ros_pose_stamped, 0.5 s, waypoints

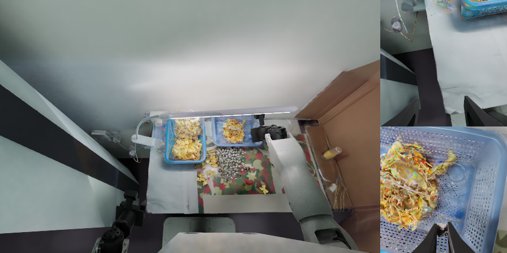R 569 -260 99, 47 15 -87, 21 -98 -6, 12. L 230 275 152, 63 -11 -77, -16 -99 0, 49. Base. Head 0 63. Camera 160 61 979, 45 0 -89, 1 -100 0
right_pose: {position: {x: 0.5688, y: -0.2601, z: 0.0991}, orientation: {x: -0.963, y: -0.093, z: -0.247, w: 0.054}}
right_gripper: {position: 0.0117}
left_pose: {position: {x: 0.2298, y: 0.2748, z: 0.1522}, orientation: {x: 0.937, y: -0.078, z: 0.340, w: 0.028}}
left_gripper: {position: 0.0487}
base: {forward: 0.0000, left: 0.0000, turn_left: 0.000}
head: {pan: 0.000, tilt: 1.101}

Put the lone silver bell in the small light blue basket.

right_pose: {position: {x: 0.5920, y: -0.2606, z: 0.0962}, orientation: {x: -0.965, y: -0.083, z: -0.242, w: 0.057}}
right_gripper: {position: 0.0054}
left_pose: {position: {x: 0.2306, y: 0.2751, z: 0.1523}, orientation: {x: 0.935, y: -0.079, z: 0.346, w: 0.022}}
left_gripper: {position: 0.0494}
base: {forward: -0.0001, left: 0.0000, turn_left: 0.000}
